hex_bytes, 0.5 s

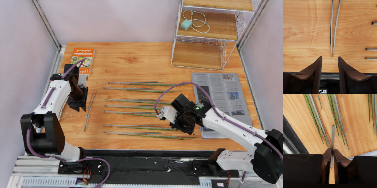R 182 888 322, -20 97 12, 36 -4 93, 3. L -306 866 427, -1 99 16, 100 1 -2, 23. Camera 960, -2 86 50, 100 2 0

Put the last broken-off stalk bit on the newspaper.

608A237C373082AA3CFB97EC8238077F3804855B66
